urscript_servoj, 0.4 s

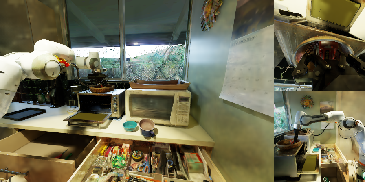R joints 3 25 17 -71 -4 112 -16, 724 227 519, 24 15 -96, -57 82 -2, 78. Camera 25 -580 689, 86 48 -19, 49 -87 0
servoj([0.0557, 0.4308, 0.3047, -1.2369, -0.0631, 1.9589, -0.2840])
rq_move(30)

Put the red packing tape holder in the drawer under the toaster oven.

servoj([0.0426, 0.4272, 0.3150, -1.2503, -0.0399, 1.9611, -0.3162])
rq_move(203)
